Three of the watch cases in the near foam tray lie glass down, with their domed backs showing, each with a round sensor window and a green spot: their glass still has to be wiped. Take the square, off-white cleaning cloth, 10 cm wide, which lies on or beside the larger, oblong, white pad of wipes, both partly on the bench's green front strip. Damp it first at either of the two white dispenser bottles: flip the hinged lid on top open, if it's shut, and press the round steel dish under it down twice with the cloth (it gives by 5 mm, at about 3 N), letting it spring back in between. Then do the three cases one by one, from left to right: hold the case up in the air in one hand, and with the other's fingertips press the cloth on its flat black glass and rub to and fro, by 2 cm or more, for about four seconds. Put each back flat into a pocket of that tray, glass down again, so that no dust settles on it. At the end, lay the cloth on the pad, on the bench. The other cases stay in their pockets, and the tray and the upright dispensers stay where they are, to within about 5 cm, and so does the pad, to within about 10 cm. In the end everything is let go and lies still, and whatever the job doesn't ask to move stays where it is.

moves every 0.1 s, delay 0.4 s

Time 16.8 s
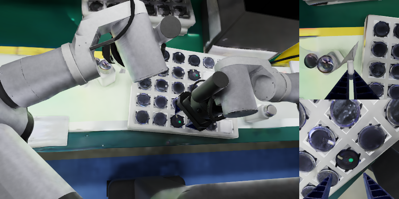C570 R560661283500600500566500425052e627588285 L507639325498590543600500505008e454581265

hold
hold
hold
hold
hold
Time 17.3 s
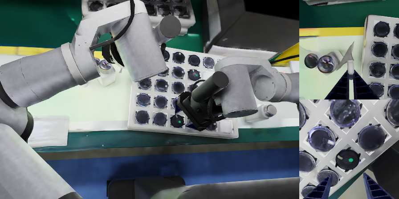C570 R560661283500600500566500425052e627588285 L507639325498590543600500506008e454581265

hold
hold
hold
hold
hold
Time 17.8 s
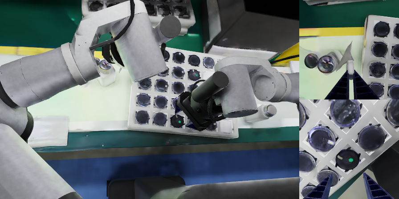C570 R560661283500600500566500425052e627588285 L507639325498590543600500506008e454581265

hold
hold
hold
hold
hold
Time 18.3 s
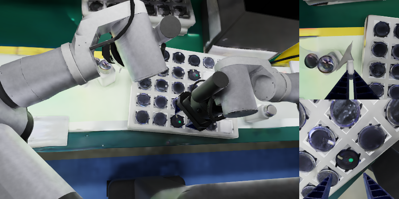C570 R560661283500600500566500425052e627588285 L507639325498590543600500506008e454581265

hold
hold
hold
hold
hold
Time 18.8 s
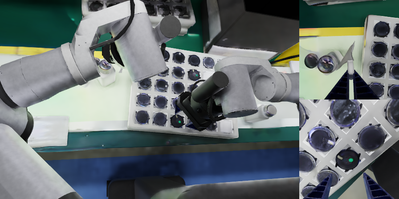C570 R560661283500600500566500425052e627588285 L507639325498590543600500506008e454581265

hold
hold
hold
hold
hold
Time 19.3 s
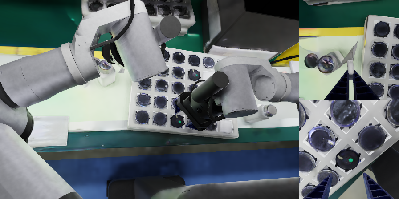C570 R560661283500600500566500425052e627588285 L507639325498590543600500506008e454581264

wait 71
L489502500
L479505500
L478509499
L484510499
L487509499
L489506500
L492506500
L494506500
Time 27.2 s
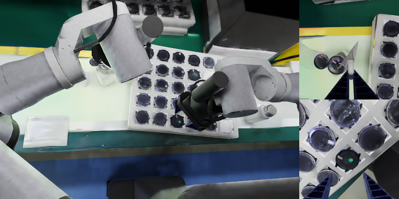C570 R560661283500600500566500425052e627588285 L499642325498590543600500505008e449580260

L495506499
L495506499
L496506499
L495505500
L495505500
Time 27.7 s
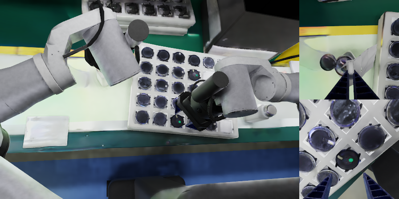C570 R560661283500600500566500425052e627588285 L496645325498590543600500506008e447580257

L497504499
L499502499
hold
hold
hold
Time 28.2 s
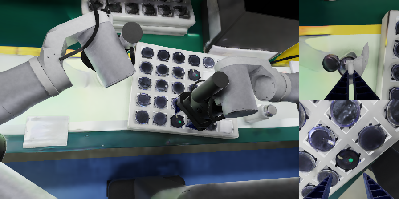C570 R560661283500600500566500425052e627588285 L494647325498590543600500506009e446580255

hold
L498507500
L497512499
L498513498
L500511499
L501512499
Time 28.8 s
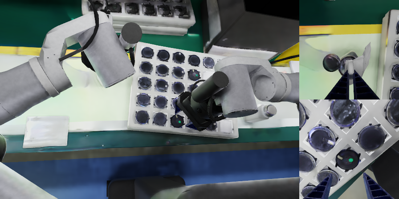C570 R560661283500600500566500425052e627588285 L493648325498590543600500506009e446581255

L500514498
L500510497
L500509494
L500501493497500500492
L500493493497500500492
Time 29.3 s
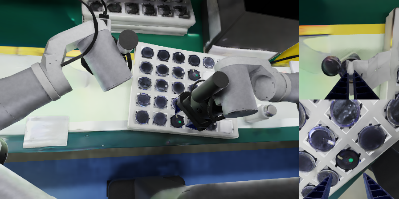C570 R560661283500600500566500425052e627588285 L493652326498590544600500506009e446582254

L499491495
L500491500
L501500501
L501508500
L501513499
